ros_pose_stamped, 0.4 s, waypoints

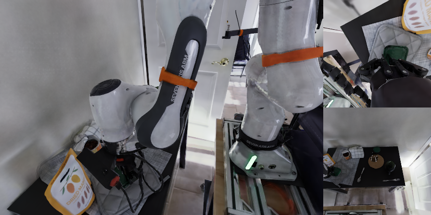R 395 235 62, -1 -1 -100, 92 -38 -1, 12. Camera 182 498 547, 27 -80 -54, -95 -30 -3
pose: {position: {x: 0.3948, y: 0.2352, z: 0.0624}, orientation: {x: 0.832, y: 0.555, z: -0.005, w: 0.000}}
gripper: {position: 0.0118}

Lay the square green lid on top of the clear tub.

pose: {position: {x: 0.3976, y: 0.2363, z: 0.0617}, orientation: {x: 0.830, y: 0.557, z: 0.000, w: 0.003}}
gripper: {position: 0.0002}
